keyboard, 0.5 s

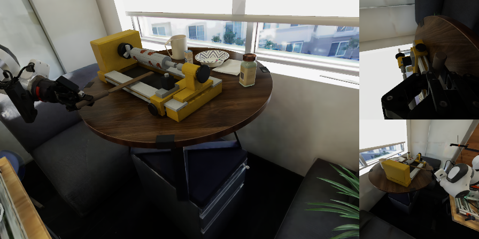R -325 306 543, 95 25 -19, -22 96 17, 20. Camera 370, -7 60 79, 99 11 0

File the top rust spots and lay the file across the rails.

> a29 r36 s38 x20
